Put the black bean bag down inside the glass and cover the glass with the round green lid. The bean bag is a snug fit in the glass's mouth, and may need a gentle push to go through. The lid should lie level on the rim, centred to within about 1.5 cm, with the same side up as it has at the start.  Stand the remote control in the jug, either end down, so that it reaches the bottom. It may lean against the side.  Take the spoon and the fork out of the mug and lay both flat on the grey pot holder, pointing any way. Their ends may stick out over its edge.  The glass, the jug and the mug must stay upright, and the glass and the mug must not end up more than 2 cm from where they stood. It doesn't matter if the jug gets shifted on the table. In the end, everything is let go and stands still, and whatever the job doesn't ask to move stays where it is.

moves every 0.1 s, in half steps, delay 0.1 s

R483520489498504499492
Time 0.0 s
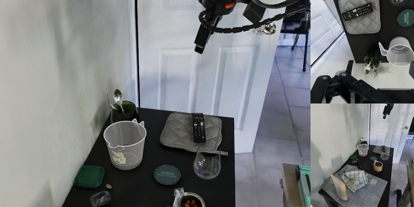C535 R532593447486593534456525414088e645530364

R466540479495506497492
R434574462490512496494
R406602447488516497500
R388622438485518498500
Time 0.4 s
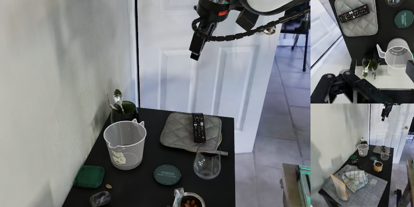C535 R526600443490594532453524415080e639529367

R380632435483520497500
R377632436482522496500
R374628438482524496500
R371624439480524497500
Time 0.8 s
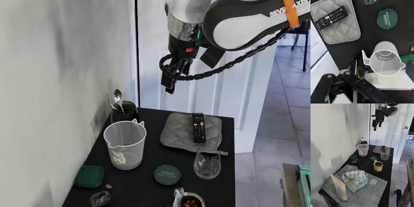C535 R513618433494596526446519418080e625527372

R370626441482524498500
R371626439482524498500
R369628438482524498500
R367628437479526499500
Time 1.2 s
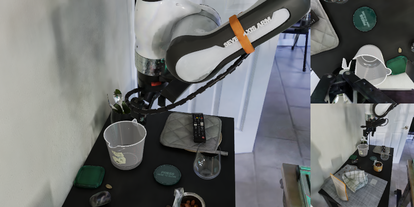C535 R494640422499598517437513424080e602531380

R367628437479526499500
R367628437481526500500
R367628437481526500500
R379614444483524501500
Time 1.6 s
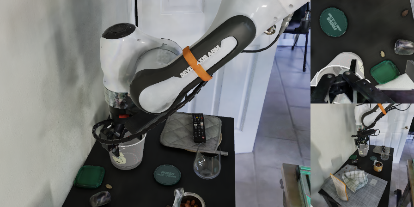C535 R477659412501600508428506431080e583540386

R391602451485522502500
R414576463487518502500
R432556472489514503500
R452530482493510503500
